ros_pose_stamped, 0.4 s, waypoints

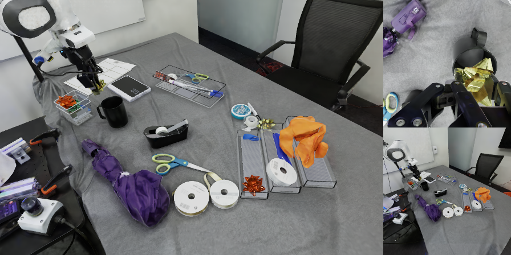R 389 44 183, 8 -5 -100, 48 88 0, 33. Camera 285 -726 614, 39 63 -68, 82 -57 -6
pose: {position: {x: 0.3893, y: 0.0438, z: 0.1831}, orientation: {x: 0.249, y: 0.967, z: -0.013, w: 0.044}}
gripper: {position: 0.0328}

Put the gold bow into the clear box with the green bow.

pose: {position: {x: 0.3634, y: 0.0959, z: 0.1859}, orientation: {x: 0.261, y: 0.964, z: -0.013, w: 0.051}}
gripper: {position: 0.0000}
